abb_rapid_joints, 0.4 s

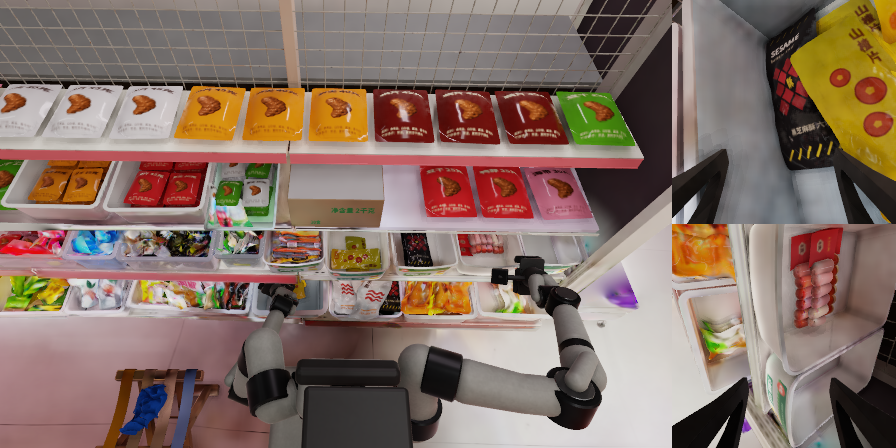R joints -67 100 -77 -94 -1 -16 -23, 383 -508 414, 62 0 -79, 79 0 62, 59. L joints 9 24 -15 -100 -7 44 11, 478 262 79, 69 27 -68, -18 -84 -51, 77. Camera -156 21 1486, 54 1 -84, 3 -100 1
T_ROB_R: MoveAbsJ [-66.8,100.4,-77.3,-94.4,-1.0,-16.1,-23.3], vmax, fine, tool0;
T_ROB_R: g_MoveTo 59.3;
T_ROB_L: MoveAbsJ [9.5,23.9,-15.4,-100.3,-7.1,43.6,11.4], vmax, fine, tool0;
T_ROB_L: g_MoveTo 77.2;

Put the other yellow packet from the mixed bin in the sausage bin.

T_ROB_R: g_MoveTo 60.4;
T_ROB_L: MoveAbsJ [16.6,10.8,-4.1,-103.5,-3.3,43.9,5.3], vmax, fine, tool0;
T_ROB_L: g_MoveTo 77.5;
